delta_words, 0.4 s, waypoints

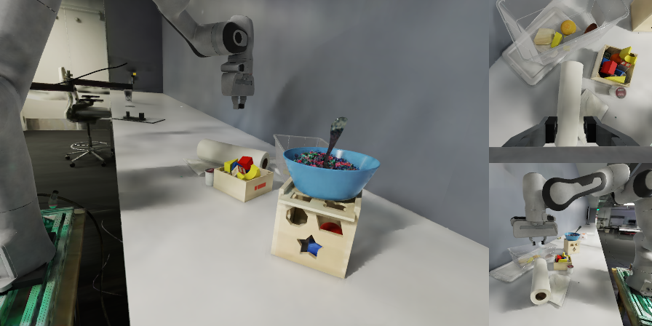R -12 96 970, 4 100 -4, -41 -2 -91, 30. Camera 331, 2 30 95, 100 -8 0

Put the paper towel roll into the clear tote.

R left 11 down 100 away 7 tipaway 3 cw 5 tipleft 2 open 45
